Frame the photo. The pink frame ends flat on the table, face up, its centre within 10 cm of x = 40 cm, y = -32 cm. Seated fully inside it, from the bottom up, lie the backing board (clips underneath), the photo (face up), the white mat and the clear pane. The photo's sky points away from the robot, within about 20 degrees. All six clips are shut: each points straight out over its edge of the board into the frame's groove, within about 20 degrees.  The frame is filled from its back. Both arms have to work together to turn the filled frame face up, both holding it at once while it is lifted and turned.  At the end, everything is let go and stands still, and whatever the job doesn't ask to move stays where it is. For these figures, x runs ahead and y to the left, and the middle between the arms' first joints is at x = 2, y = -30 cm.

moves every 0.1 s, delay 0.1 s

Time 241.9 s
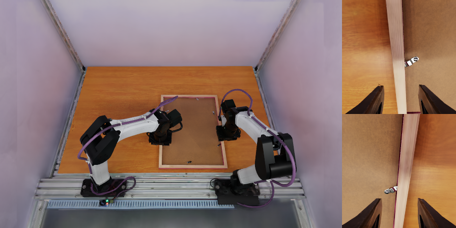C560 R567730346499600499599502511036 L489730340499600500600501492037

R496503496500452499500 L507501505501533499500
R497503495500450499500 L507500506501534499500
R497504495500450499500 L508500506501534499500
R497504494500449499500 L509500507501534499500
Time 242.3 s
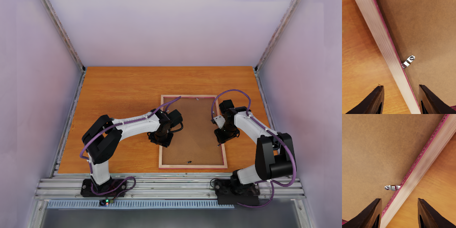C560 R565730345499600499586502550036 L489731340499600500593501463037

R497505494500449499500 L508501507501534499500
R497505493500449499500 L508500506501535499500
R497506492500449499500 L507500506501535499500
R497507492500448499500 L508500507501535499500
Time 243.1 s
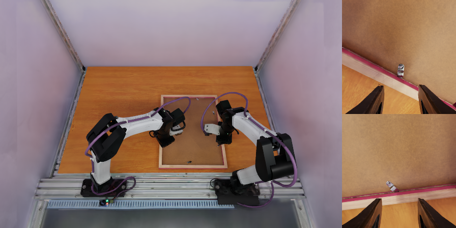C560 R562729345498600500512500599036 L492732342499600499552500414037

R499508489499462499500 L506500506501525499500
R501508491498475499500 L506499505501516499500
R503507492498486499500 L504499504501508499500
R502507491498492499500 L504499504501504499500
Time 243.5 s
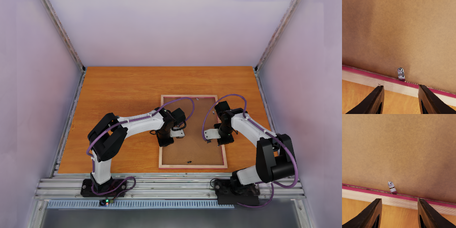C560 R562730344498600501478499598036 L493732343499600499530499405037

R502507491498495499500 L504499504
R502507491497497499500 L504499504
R502506492498498499500 L503499503
R502503495 L502500502
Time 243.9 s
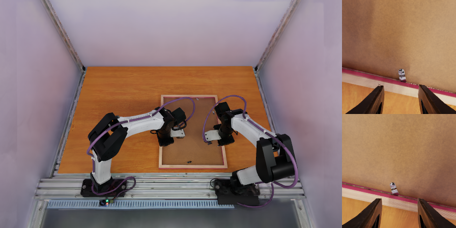C560 R562731343498600500474499596036 L493732343499600499528500404037

R501502497
hold
hold
hold
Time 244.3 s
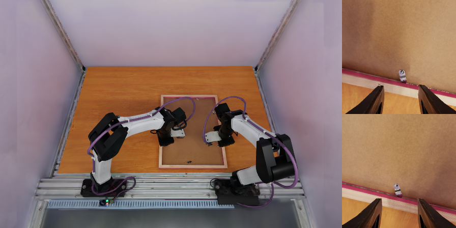C560 R562732342499600499473500596036 L493732344500600500528500404037

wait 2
R500506501500501500480 L500506500500500500479
R500512501500501500480 L500511500500500500479
R500515501499501500487 L499515499500500500487
R500514501 L498514498
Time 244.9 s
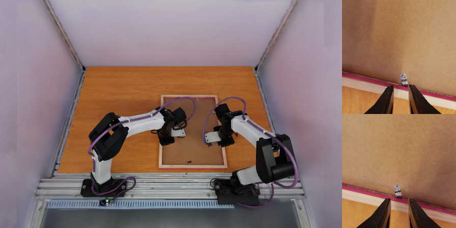C560 R562733342499600500473500596017 L494733344501600501528500404017

R499513502 L495515496
R500513501 L494515495
R500513500 L494516495
R500511499 L493514495
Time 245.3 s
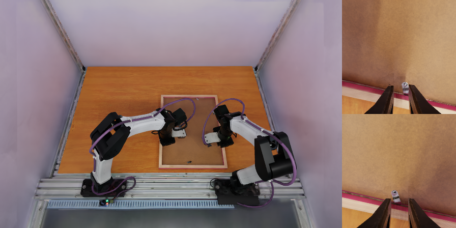C560 R562736342499600500473500596017 L495735345502600501528501404016

R500511499 L494513495
R500512499 L493514495
R500511499 L493512494
R500508499 L493511494498500503500
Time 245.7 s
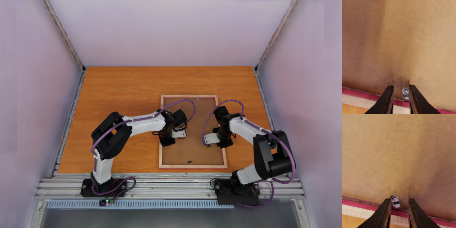C560 R562738342499600500473500596017 L495738345502600501528501404016

R500506499 L493508494498500503500
R500504499 L493506494
R500505498 L493505494
R500505498 L493505494
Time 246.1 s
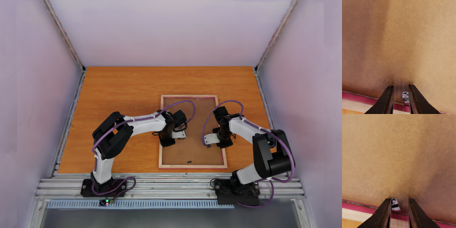C560 R562738343499600500473499596017 L495739345502600501528501404016

R500504498 L493505494
R501504498 L493504495
R501503498 L495502496
R501503499 L496502496
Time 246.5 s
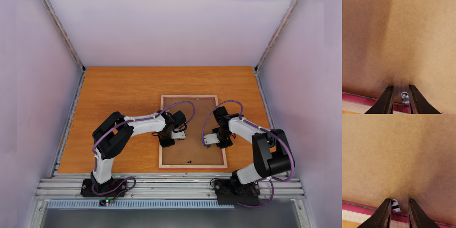C560 R562739342499600500472500596017 L495740345501600501528500404016

R500502498 L496502496
R500502499 L496502496
R500502499 L496501497
R501502499 L496501497
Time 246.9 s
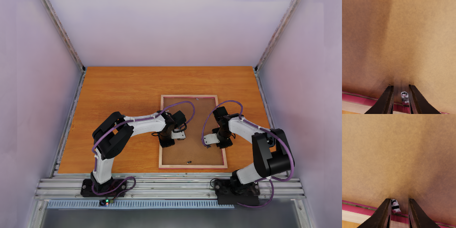C560 R562739342499600500472500596017 L495740344501600501528500404016

R501502499 L497501497
R501502499 L497501497
R500502499 L497501497
R500502499 L497501497
R500502498 L497501497
R500502499 L497501497
R500502499 L497501497
R501502499 L497501497
R501502499 L497501497
R501502499 L497501497
R500504499 L497502497
R500505499 L497504497
R500505499 L497504498
R500505499 L497504498
R501505499 L497504498
R501505499 L497504497
R501505499 L497504497
R500505498 L497504497
R500505498 L497503497
R500505499 L497504497
R501505499 L497503497
R501505499 L497504497
R500505499 L497504497
R500505499 L497504497
R500505498 L497504497
R501505498499501500484 L497504498499500501484
R501505498499500500484 L497504498499500501484
R500505501501501500492 L497502500500500501493
R500505502501500500494 L497502500500500501493
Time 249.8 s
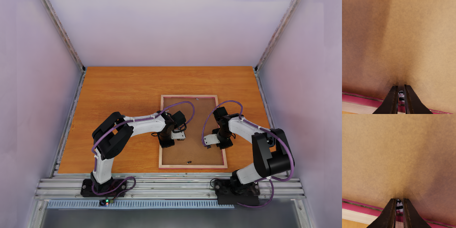C560 R562739341499600498472502596006 L494740344501600500528499404008

R500505501501506500495 L497502500500505501493
R503505500500512499500 L497502500500511501493
R502505499500517499500 L497502500500516501493
R502505499500520499500 L497502500500519501493
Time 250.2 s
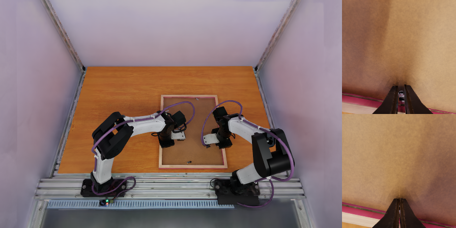C560 R561739342499600499476501597000 L494740344501600500524499403008

R502505499499521499500 L497502500500520501493
R502505499499521500500 L497502500500520501493
R502505499499516500500 L497502500500515501493
R502505499499510500500 L497502500501510501493
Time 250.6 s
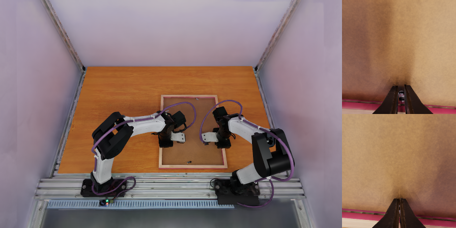C560 R561739342499600499493501600000 L495740344501600499508499400008

R502505499499506500500 L497502500501506501493
R502505499499504500500 L497502501501504501493
R501505499499503500500 L497502501500503502493
R501505498499503500500 L497502501
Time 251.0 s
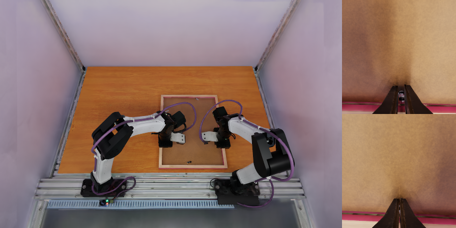C560 R561739342499600499497501600000 L495740343502600499502499400008

R501505499 L497502501
R502505498 L497502501
R501505498 L497502501
R501505498 L497502501
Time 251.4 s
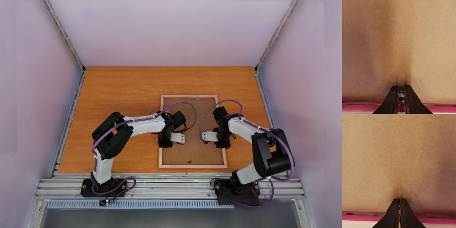C560 R561739342499600499498501600000 L495740343502600499502499400008

R501505498 L497502501
R501505498 L497502501
R501505498 L497502501
R501505499 L497502501501510502493
R501505498 L497502501501519502493
R501505498 L497502501501526502493
R501505499 L497502501501530502493
R501505498 L497502501501532502493
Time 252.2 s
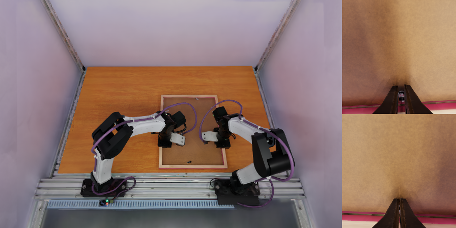C560 R561739342499600499498501600000 L495740343502600499488499401008

R501505498 L497502501501534501493
R501505498 L497502502501525501493
R501505498 L497502502501517501493
R501505498 L497502502501509501493
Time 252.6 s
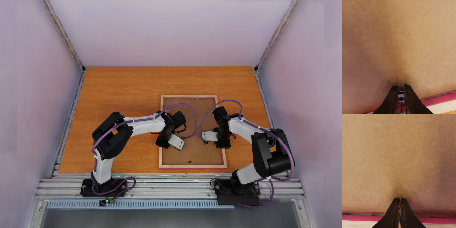C560 R561739342499600499498501600000 L494740343501600499462499407008

R501505498 L497502502501505501493
R501505498 L498502502501503501493
R501505498 L498502502501503501493
R501505498 L497502502
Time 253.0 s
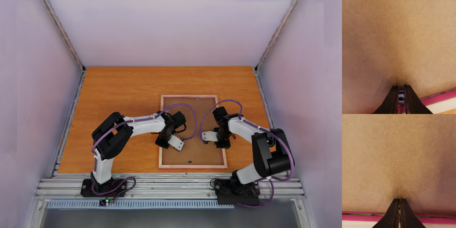C560 R561739342499600499498501600000 L494740343501600499458499409008

R501505499 L497502502
R501505499 L497502502
R501505498 L498502502
R501505498 L497502502
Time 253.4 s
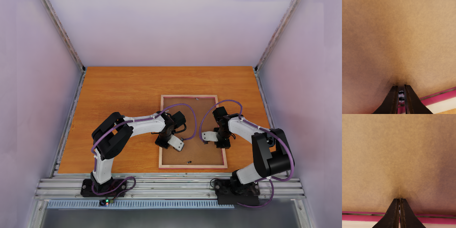C560 R561739342499600499498501600000 L494740343501600499457499410008

R501505498 L497502502
R501505499 L498502502
R501505498499502500516 L497502502501501502514
R501505498499502500516 L497502503501501502509
R501505498499502500514 L498502502501501501508
R502505494497502500500 L500502506
R502505493497502500500 L500502505
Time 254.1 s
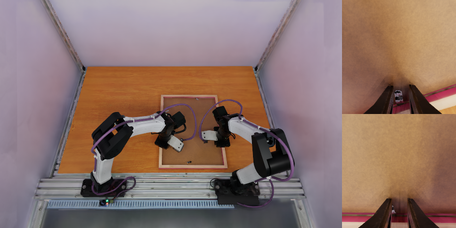C560 R561739344499600502498498600015 L494740342501600497457498410017

R502505493497502500500 L500502505
R502505492497502500500 L500502505
R502498492497502500500 L500495505
R502491492496502500500 L500488505
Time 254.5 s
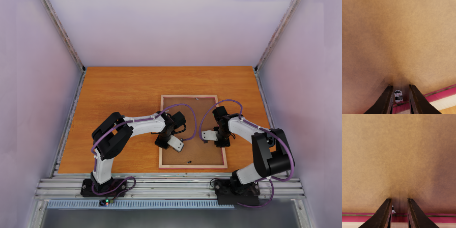C560 R561739344499600502498498600015 L494740342501600497457498410017

R502481492497502500500 L500477506
R502471493497502500500 L500467506
R501472497 L501468506
R499475503 L504470507503501498500
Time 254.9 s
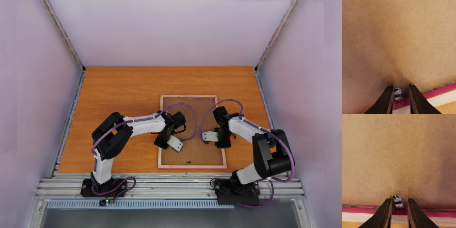C560 R562737342500600498498502600015 L492739342497600496457496410017

R499484502 L507475509504501496500
R500488501 L509477510505501495500
R499489504 L513478512506501493500
R499488505503502501500 L516478514506501492500
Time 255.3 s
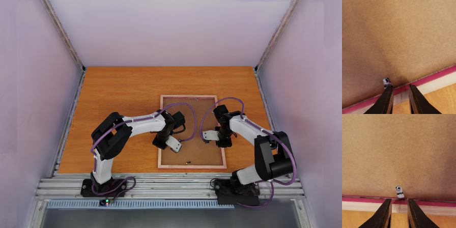C560 R562734341501600497498503600015 L489737340492600494457492410017

R499489506503502501500 L516479514506501492500
R499492504502501501500 L513485511505500494500
R500497502 L506493505502500497500
L501501501
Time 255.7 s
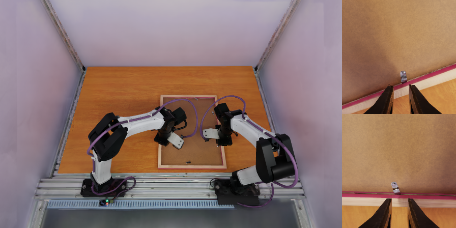C560 R562731342500600500499500600015 L493731343499600499456499410017

L500503501
L500503501
L500503500
L501503500
L501503500
L501503500
L501503500
L501503500
L501503500
R496506498500495500500 L501503500
R493511496500492501500 L500503499
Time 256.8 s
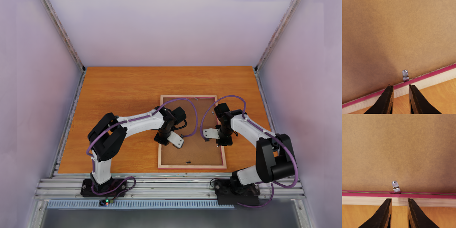C560 R562731342500600499500501600015 L494731344500600500456500410017

R491514494500489500500 L500503499
R493514492500490500500 L500502499
R495515491499492500500 L499502499
R497514493499494500500 L499502499
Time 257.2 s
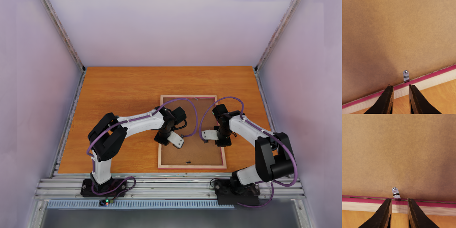C560 R561733342500600499495501600015 L494731344500600500456500410017

R498515494499495500500
R498514494499496500500
R498514494499496500500
R498514494499496500500
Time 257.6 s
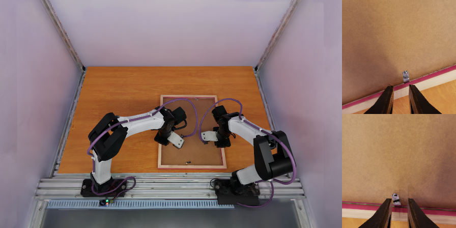C560 R561736342500600500494500600015 L494731344499600500456500410017

R498513494499496500500
R499510493499496500500
R499508493499496500500
R499506493499497500500
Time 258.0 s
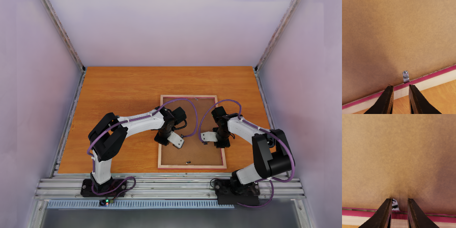C560 R560738342499600500493500600015 L494731344499600500456500410017

R499506492499497499500
R499506491498497499500
R499505493499497499500
R500503495
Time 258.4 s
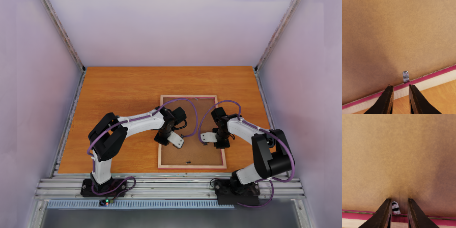C560 R560739342499600500492500600015 L494731344499600500456500410017

R501503494
R501503495
R501503495
R500502495
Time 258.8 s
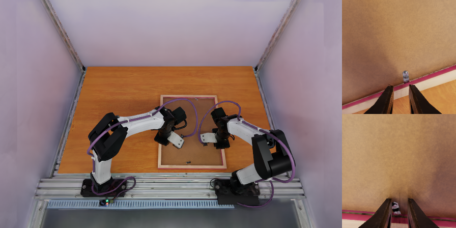C560 R560739342499600501491499600015 L494731344500600500456500410017

R500502496
R501502495
R501502496
R500502496
R500502496
R500502496
R500502496
R500502496
R501502496
R500504496
R500505496
R500505496
R501505495
R501505495
R501505495
R501505495
R501505495
R501505495
R501505495
R501505495
R501505495
R501505495
R501505495
R501505495
R501507495
R501508495
R501508495
R501508495
R501508495
R501508495
R501508495
R501508495
R501508495
R501508495
R501508495
R501508495
R501508495
R501508495
R501508495
R501508495498500500485
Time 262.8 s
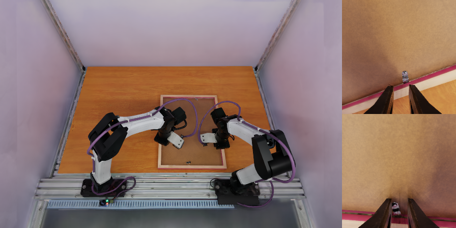C560 R560739342500600501490499600015 L493732344499600500456499410017

R501508494497500500485
R500508497499500500492
R500505499
R500505499499502500500
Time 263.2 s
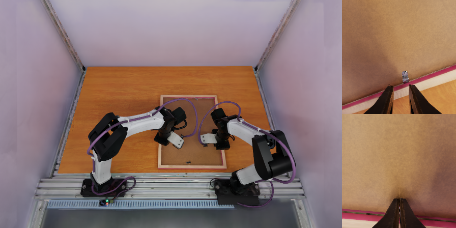C560 R560739341500600500490500600000 L493732344499600499456499410017

R500505499499504500500
R500505499499506500500
R501505499499508500500
R500505499499510500500
R500505499499510500500
R500505499499509500500
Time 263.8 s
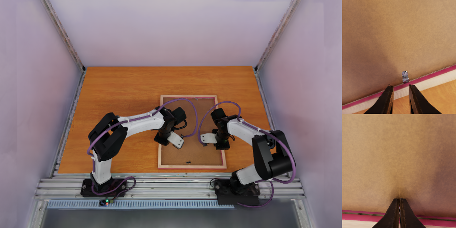C560 R560739341500600500494500600000 L493732344499600499456499410017

R500505498499507500500
R500505499499505500500
R500505498499504500500
R500505499499504500500
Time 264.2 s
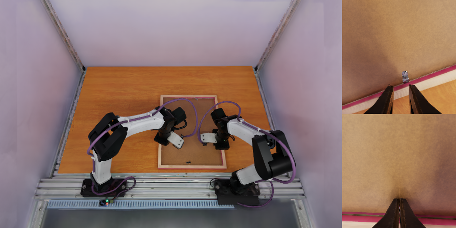C560 R560739341500600500497500600000 L493732344499600499456499410017

R500505498499504500500
R500505499499504500500
R500505498499504500500
R500505498499504500500
R500505498499503500500
R500505499499503500500
R500505498499503500500
R500505498499503500500
R500505498499503500516
R500505499499503500516
R500505498499503500514
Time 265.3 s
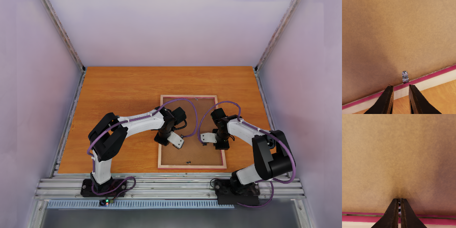C560 R560739342500600501498499600008 L493732344499600499456499410017

R500505494497503500500
R501505493496503500500
R501505493496503500500
R501498493496503500500
R501491494496503500500
R501481494497503500500
R501471494497503500500
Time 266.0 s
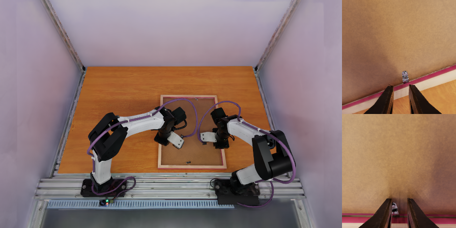C560 R560739342500600501498499600015 L493732344499600499456499410017

R500472499499503501500
R498475506502503501500
R498484505501503501500
R499489504501503501500
